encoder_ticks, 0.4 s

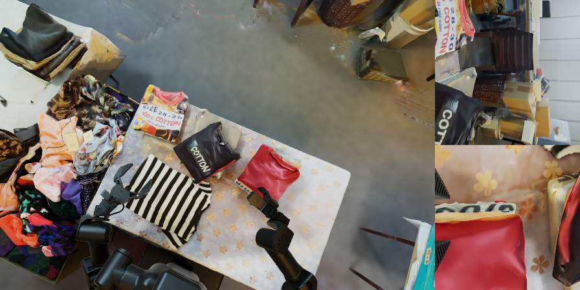R joints -53 -55 49 -122 -8 74 68, 475 -191 116, 17 30 -94, 96 -28 9, 45. L joints 30 11 52 -155 36 50 -32, 378 339 236, 94 -25 -24, -25 -97 0, 108. Camera 464 17 1389, 13 5 -99, 40 -92 0
1449,1422,2604,655,1958,2886,2824,45,2395,2178,2644,279,2463,2620,1683,108

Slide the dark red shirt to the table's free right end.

1453,1422,2602,661,1959,2877,2822,45,2395,2178,2644,279,2463,2620,1683,108
